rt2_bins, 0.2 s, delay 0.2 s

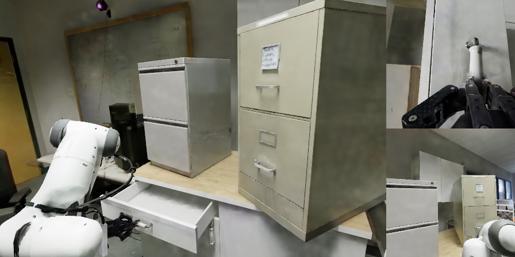R 416 185 -88, 85 -51 -14, -17 -2 -99, 13. Camera -168 -551 589, 81 54 -24, 54 -84 -5

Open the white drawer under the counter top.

0 124 127 128 128 128 127 255
